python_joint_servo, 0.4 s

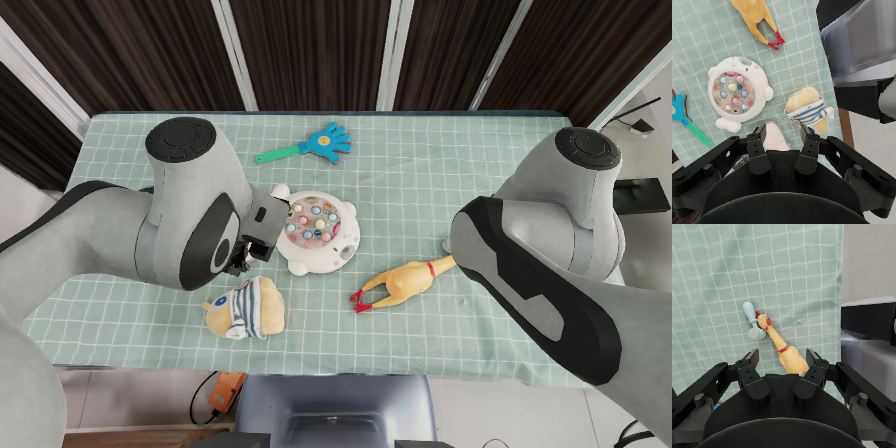R joints -2 -9 -1 -143 0 135 50, 453 -269 203, 1 0 -100, -99 12 -1, 74. L joints -8 -16 -4 -146 -2 129 51, 420 162 233, 0 0 -100, -96 28 0, 54. Camera 196 -1 867, 41 1 -91, 4 -100 0
right.servo_j([-0.031, -0.151, -0.017, -2.504, -0.006, 2.356, 0.870])
right.gripper.move(0.074)
left.servo_j([-0.133, -0.278, -0.069, -2.539, -0.036, 2.259, 0.892])
left.gripper.move(0.054)

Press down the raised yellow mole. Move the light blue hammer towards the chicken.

right.servo_j([-0.041, 0.193, -0.023, -2.283, 0.018, 2.476, 0.902])
right.gripper.move(0.068)
left.servo_j([-0.181, 0.081, -0.116, -2.310, 0.005, 2.394, 0.966])
left.gripper.move(0.015)
